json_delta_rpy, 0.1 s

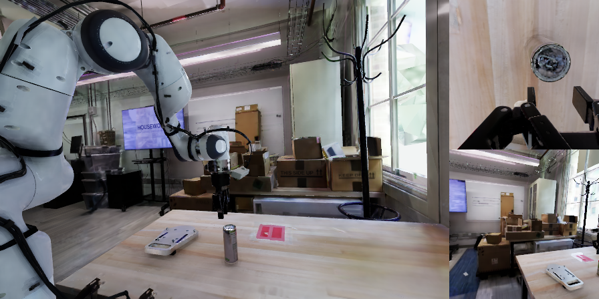R 496 -246 185, -3 -2 -100, -100 0 3, 45. Camera -212 -494 472, 95 30 -4, 30 -95 -6

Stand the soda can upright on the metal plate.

{"arm": {"position": {"x": -0.7, "y": -2.4, "z": -2.2}, "grip": 0.97}}
